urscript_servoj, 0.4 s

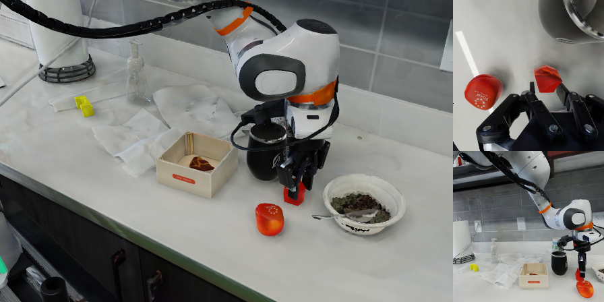R joints -12 32 -17 -113 13 142 52, 539 -300 38, 0 0 -100, 100 0 0, 38. Camera -157 -792 687, 58 59 -55, 72 -70 1
servoj([-0.2137, 0.5532, -0.3013, -1.9646, 0.2350, 2.4835, 0.9105])
rq_move(139)

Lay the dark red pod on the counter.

servoj([-0.2055, 0.5092, -0.3116, -1.9721, 0.2127, 2.4459, 0.9264])
rq_move(57)
